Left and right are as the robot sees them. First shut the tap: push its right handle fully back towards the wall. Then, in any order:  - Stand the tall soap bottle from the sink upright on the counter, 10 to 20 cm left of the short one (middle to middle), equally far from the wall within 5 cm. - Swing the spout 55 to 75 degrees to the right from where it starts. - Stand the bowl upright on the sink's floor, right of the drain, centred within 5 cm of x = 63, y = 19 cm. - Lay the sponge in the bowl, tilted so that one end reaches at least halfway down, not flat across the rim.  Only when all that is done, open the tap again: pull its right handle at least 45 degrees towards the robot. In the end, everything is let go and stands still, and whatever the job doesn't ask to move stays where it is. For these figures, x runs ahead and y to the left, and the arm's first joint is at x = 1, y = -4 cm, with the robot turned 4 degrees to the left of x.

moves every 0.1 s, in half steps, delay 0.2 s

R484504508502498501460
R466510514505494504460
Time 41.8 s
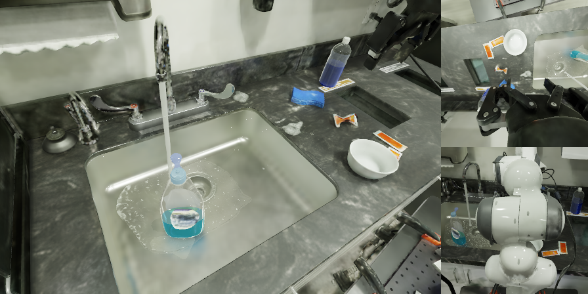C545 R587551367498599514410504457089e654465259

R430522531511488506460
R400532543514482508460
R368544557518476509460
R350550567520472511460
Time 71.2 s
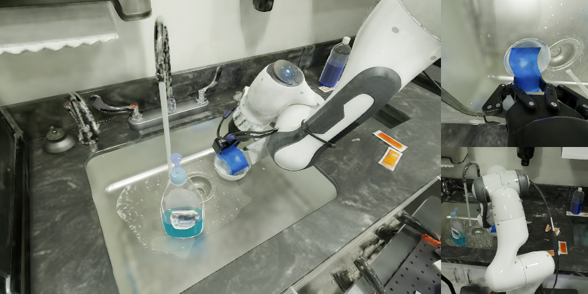C545 R513633381476592530420499439060e591496312

R489510507
R493506505
hold
hold
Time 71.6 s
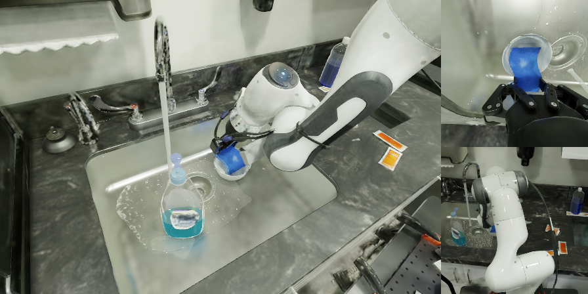C545 R512635382476592531420500440060e589498313

R503496500
R504496498
R504498498
R504498498
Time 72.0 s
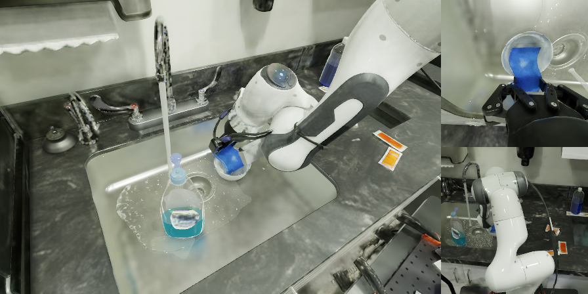C545 R511635382476592531420500440060e589499313

R502498497
R502498497
R504498498
R504498498
R504498498
R502498497
R502498497
R504498498
R504498498
R502498497
R502498497500500500529
R502496497500500500529
R504498498500500500529
R502498497500500500521
R506482492500500500512
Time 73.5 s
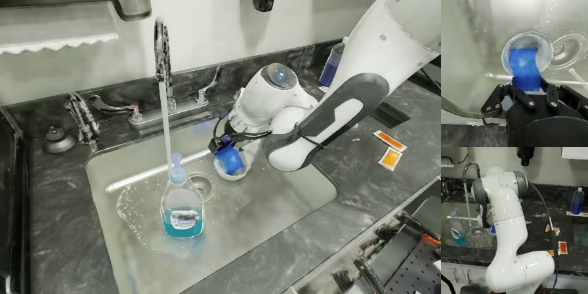C545 R511635382476592531420500440076e589499313

R510466487
R508430473
R508402458502500501500
R482382432505500504500
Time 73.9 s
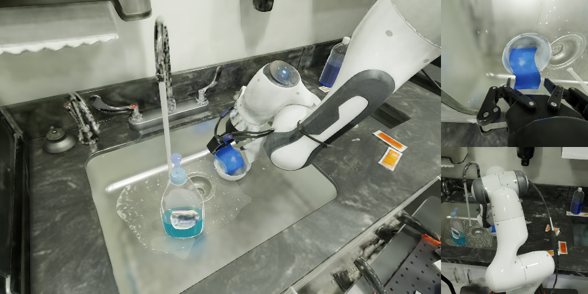C545 R512631382476592531420499439089e591495310

R460374412508500506500
R434376397509502507500
R419382390510502510500
R412386395511502511500
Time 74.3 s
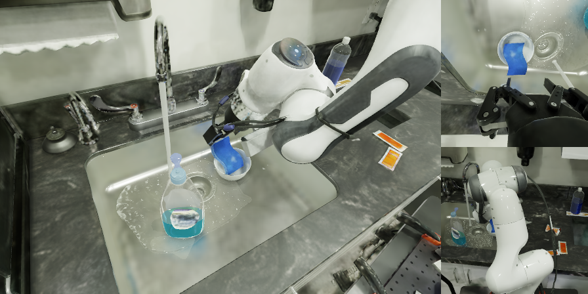C545 R505613372471589535421498439089e595486301

R411388406513502513500
R417382434514504514500
R418374458516504512500
R427364498518502512500
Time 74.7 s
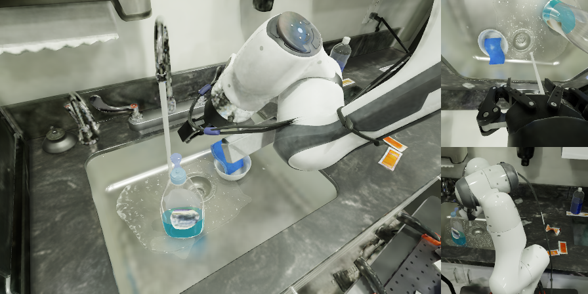C545 R491595355465585540421496439089e598479287

R433358526520502513500
R439368551518502512500
R440380562517502511500
R436406564513500506500
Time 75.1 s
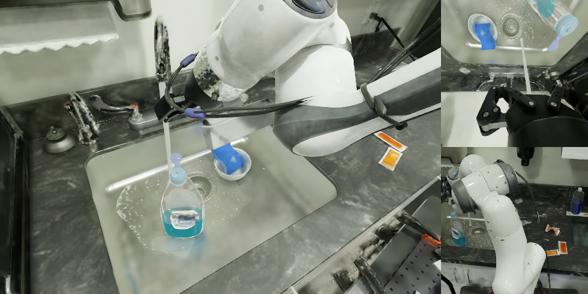C545 R483577354459579546421494439089e601476282

R433426565510498500500
R438452556507498498500
R440472547505496497500
R448492530504496495500
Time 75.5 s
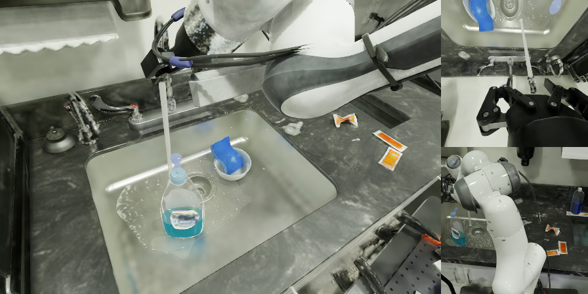C545 R477560364456574551419493441089e602476284

R455504518504494495500
R474510520501494496500
R492512527501494496500
R510510536501494496500
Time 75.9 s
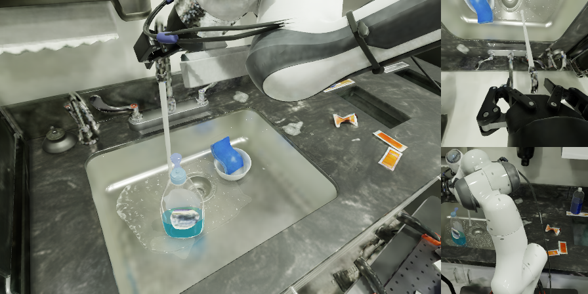C545 R475559367457574551419494441089e601477285

R523510539502494497500
R535510530501492498500
R545508523500490500500
R562508528500488497500
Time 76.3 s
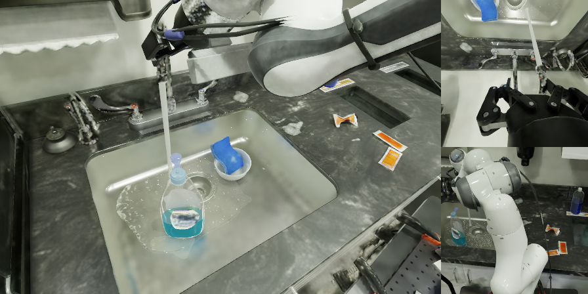C545 R478559371457574552419494441089e602476287

R572506531501488496500
R574506538501488496500
R570504540501488498500
R562502544501488498500
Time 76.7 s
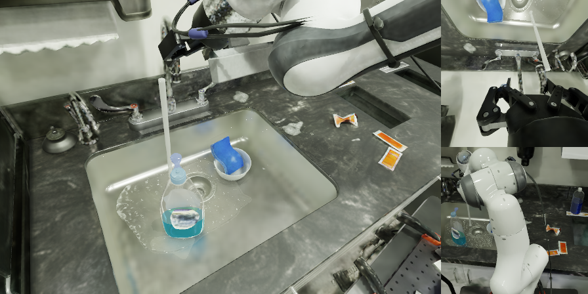C545 R485560374456574550421494439089e606474288

R555502546501488498500
R546502552501488498500
R541502555501486498500
R531502560501486498500
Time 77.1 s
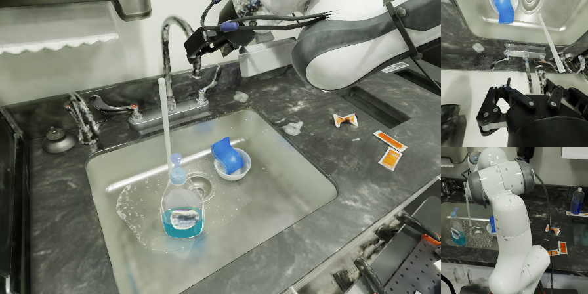C545 R495560380455575549423495436089e612472290

R526500567503486500500
R517500562503488500500
R512500558503490502500
R502500542503492502500
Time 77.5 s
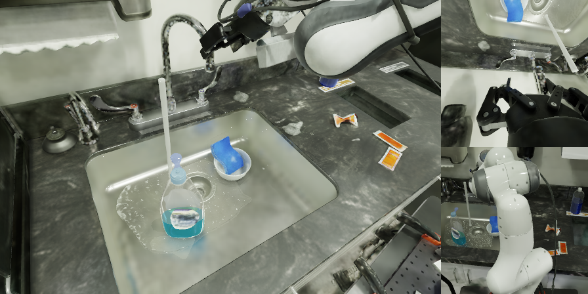C545 R502560388453575546426495433089e614471294

R495500532504494501500
R489500524504496501500
R488500521
R488500521
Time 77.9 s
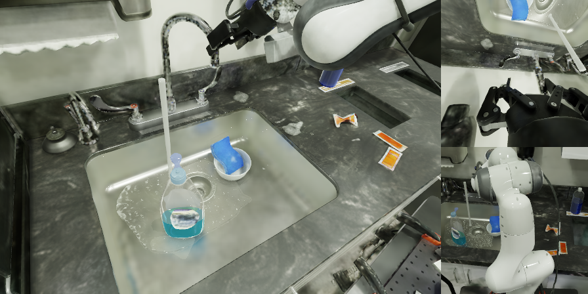C545 R503560391452575545427495432089e615472296

R488500521
R488500521
R488500518
R489502514
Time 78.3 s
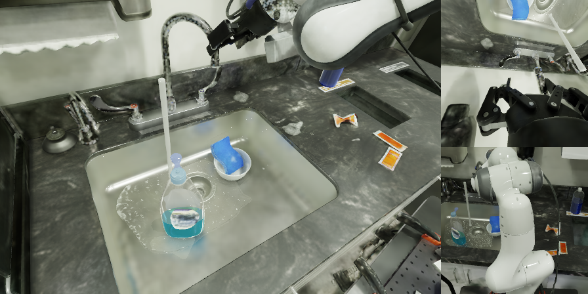C545 R503560392452575545428495431089e615472296

R488502508
R492500504
R496500499
R498500496
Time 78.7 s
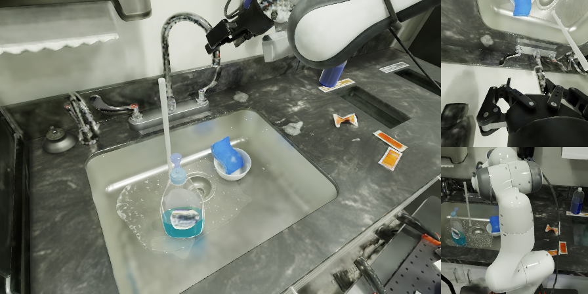C545 R502560394451574546428496431089e614473297

R501500493
R502500494
R502500494
R502500494
R502500494
R502500494
R504500495
R504500495
R504500495
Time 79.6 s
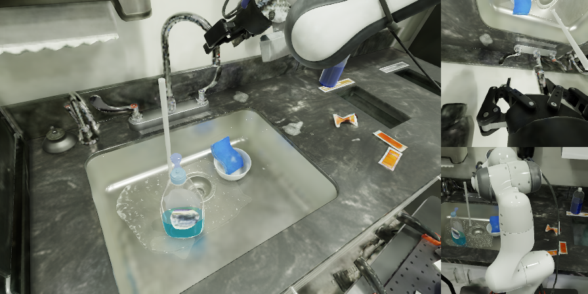C545 R501560394451574546428496430089e613473297

R504500495
R504500495
R504500495
R518502481497502498500
R532504466498506496500
R557508441495512493500
R579510417495518491500
R587512390492522491500
R587514370493524492500
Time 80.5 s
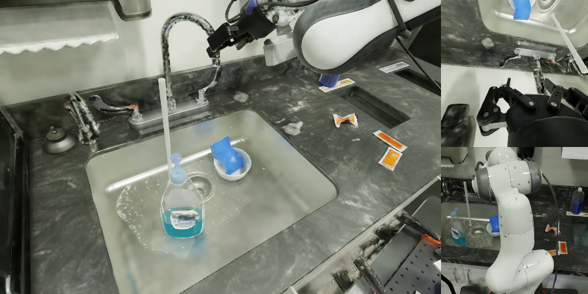C545 R504561390453575547427497432089e616471295

R559516345495522496500
R530518327500520500500
R503520319505516504500
R488522319509514507500
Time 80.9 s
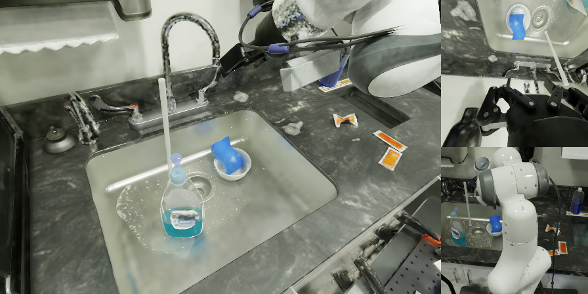C545 R513564368461578550421500439089e626466288

R474526329517508514500
R466530340525502520500
R455534354533494529500
R444538364538488535500
